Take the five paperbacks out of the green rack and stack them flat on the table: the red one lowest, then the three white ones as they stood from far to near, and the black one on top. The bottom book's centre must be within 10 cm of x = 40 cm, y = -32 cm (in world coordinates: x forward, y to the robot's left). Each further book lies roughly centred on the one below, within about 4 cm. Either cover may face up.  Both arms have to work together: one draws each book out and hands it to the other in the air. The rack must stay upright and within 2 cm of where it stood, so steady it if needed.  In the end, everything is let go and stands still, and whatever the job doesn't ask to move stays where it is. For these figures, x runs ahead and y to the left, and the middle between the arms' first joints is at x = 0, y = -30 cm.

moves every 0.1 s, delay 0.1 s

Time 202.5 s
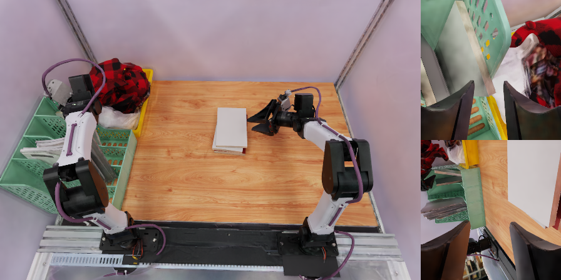C558 R537695392417538542538592490049 L383680394430553548540474588031

L499514503500501503500
L500510504501501503500
L500506504
L500504498
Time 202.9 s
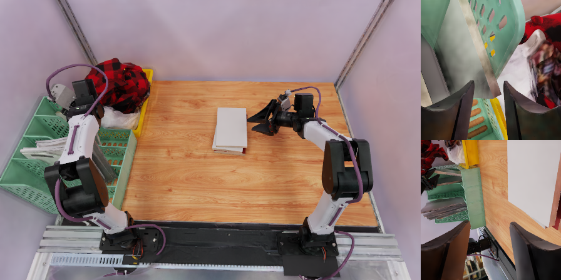C558 R537695392417538542538592490049 L383684395430553548541475588031

L500502494
L501500492
L500497490
L500495487
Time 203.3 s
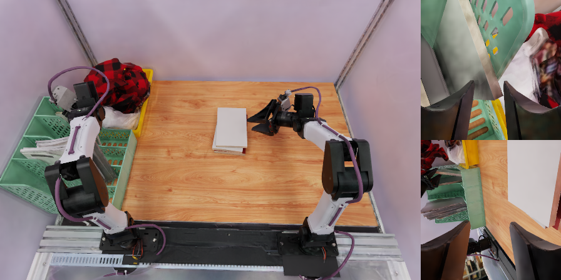C558 R537695392417538542538592490049 L383686394430553548541475588031

L500493486
L500493488
L499496488496496502500
L498498488493492502500
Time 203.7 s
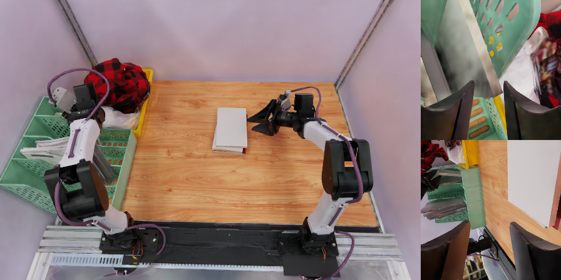C558 R537695392417538542538592490049 L384685393430552549541474587031

L498499489493492502500
L497500490493493502500
L498501490495495502500
L498500490496496502500
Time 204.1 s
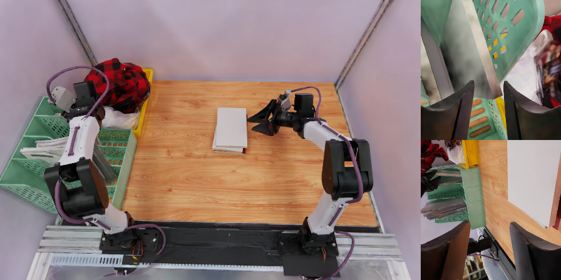C558 R537695392417538542538592490049 L383685392428553545538476589031

L499500491496497503500
L499500491496497503500
L499500491496497502500
L498501492496498502500
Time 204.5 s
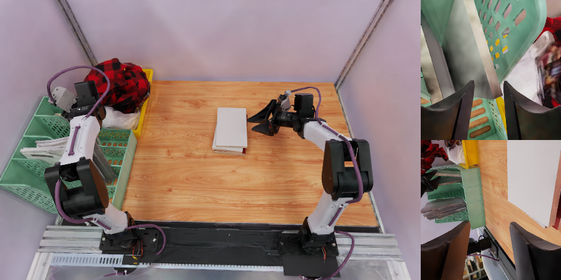C558 R537696392417538542538592490049 L383685392427553543536477590031

L499501494497499501500
L499501496
L499501497
L499501497
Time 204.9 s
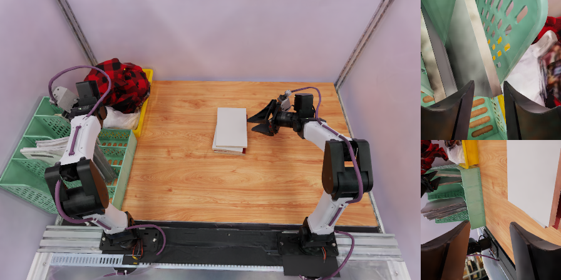C558 R537696392417538542538592490049 L383685391426553542536479591031

L499501497
L499501497
L499501497
L499501498
L499500498
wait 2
R500500500501500500507 L499500499499500500470
R500500500501500500507 L499500499500500500470
R500500500501500500505 L500499502501501499478
L501500504502501499479
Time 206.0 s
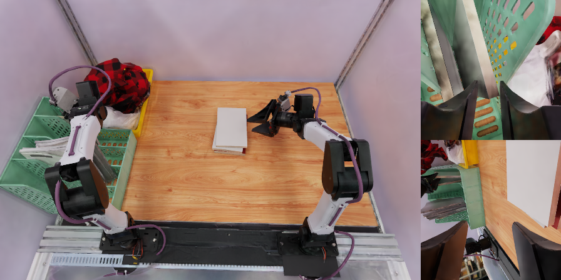C558 R537696392417538541538592490055 L383685389425553539535482592023

L502500504502501499479
L502500504502501499490
L501500504502501499490
L501500504
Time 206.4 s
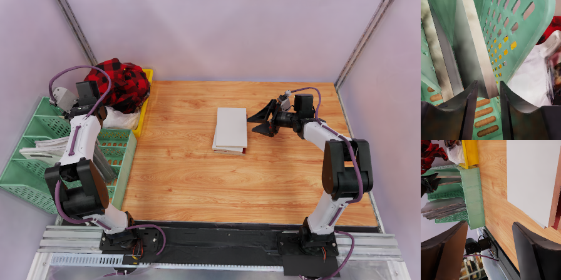C558 R537696392417538542538592491055 L383685389425553539535482592022

L501499504
L501497504
L506494504
L511491504
L518487501498499499490
L526484498493496500490
R483493504506500497500 L533479495487492501481
R466487509513500493500 L538476496484489502488
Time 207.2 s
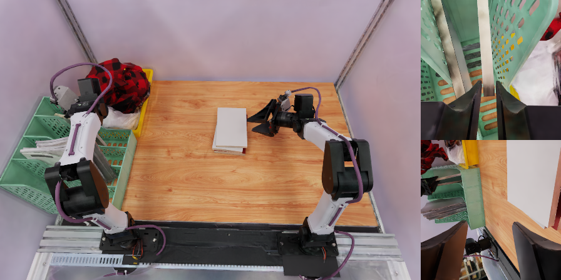C558 R537696392417538542538592491055 L385683386424556533534491594013

R450480513519501489500 L534469494490493503489
R441475516524502487500 L527463486496497505489
R443471522527505486500 L523458482502502505490
R448468527530507486500 L521452484505504505490
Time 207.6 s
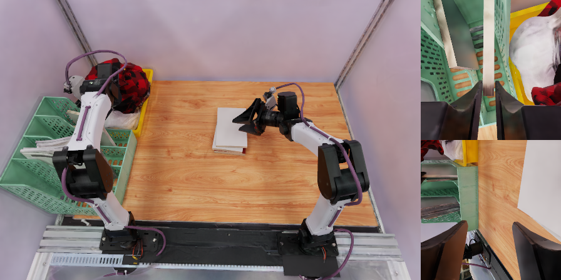C558 R522693391419539543545589504055 L396679386425562522532505594012

R451469527532508486500 L522443487508506505490
R451470524532508486500 L522440489510507505490
R453475518532509485500 L524444488509508505490
R454478514532509486500 L525449486507509505490
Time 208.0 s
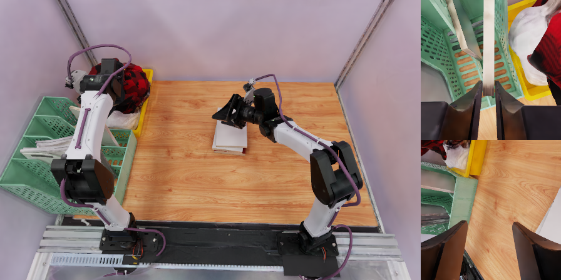C558 R504687393423537552555579525055 L403669383426561529539504592012

R458484506532510486500 L527454484505510505490
R462487501531511487500 L528456482505511505490
R466491494532512487500 L534461479503513504490
R470497488532512488500 L538464478503515503490
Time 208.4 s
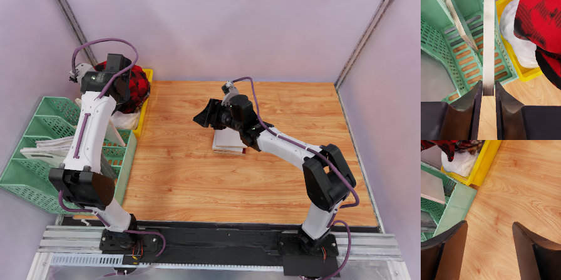C558 R488683388428530562564563544055 L412660379430561538549503587012

R475504481531513488500 L547469485504518501490
R478502478532513489500 L553474490504519500490
R479498476533514491500 L556481498503520498490
R480498475533514492500 L557487503502520496490
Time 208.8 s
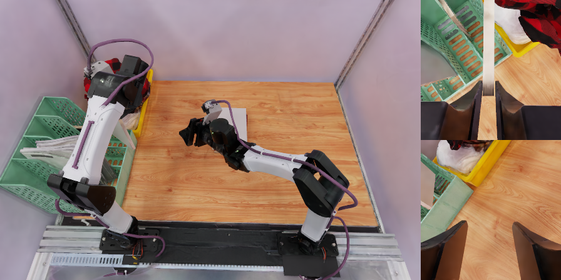C558 R477687377433522571572542556055 L427654374438561549565505576012

R480502477533515493500 L557498509500518495490
R479510479532515492500 L558507512497518495490
R475514488531516492500 L553511513497516495490
R472512495530515492500 L547509511498514495490
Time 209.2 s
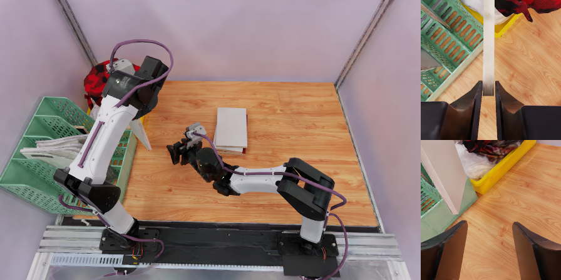C558 R466689365436504577576519562055 L443655375450565557578505562012

R470501517524514495500 L532501508501509495490
R467486536519512499500 L522495508504506496490
R473476546512510502500 L515492508505503496490
R480480547507508502500 L512490508506502497490
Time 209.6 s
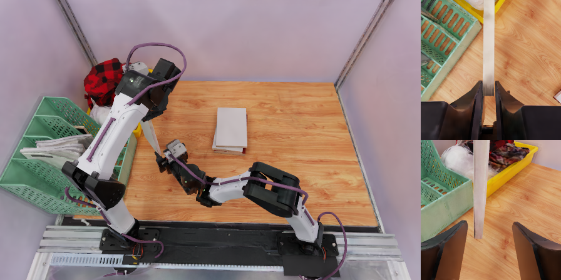C558 R454692365441491580580501560055 L449659375456569557583507556012

R493495536503506499500 L512490508506502497490
R497509522500504496500 L512491507506502497490
R498519510498502494500 L510493506505502497490
R496520505498501494500 L508495505504501498490
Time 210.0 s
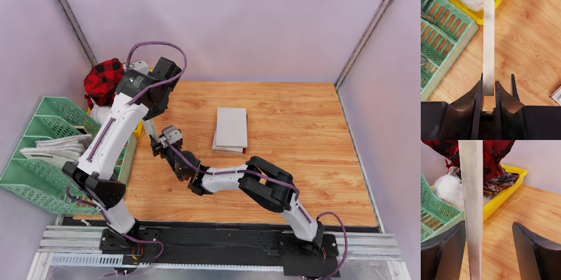C558 R452685375446484583583503555055 L451657376457569559584505555012

R496518505499501495500 L504496504503500499490
R496517505499501495500 L502497502
R496515504499501496500
R498508503499501497500
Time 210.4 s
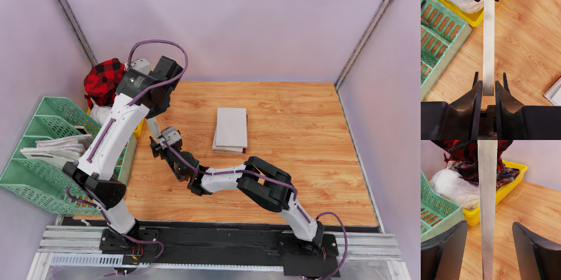C558 R451688375446486583584501555055 L453656377459568561584502554012

R500500503
R501496502
R501495501
R502497501
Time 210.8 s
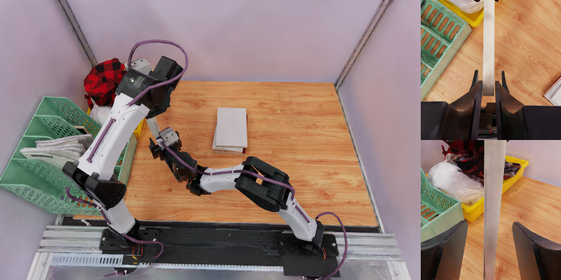C558 R451690376445488583584499555055 L453656377459568561584502554012

R502497501
R502497501
R502497501
R501497501
R501497501
R501497501
R501497500501500501460
R501497500501500501460
R501498500501500501460
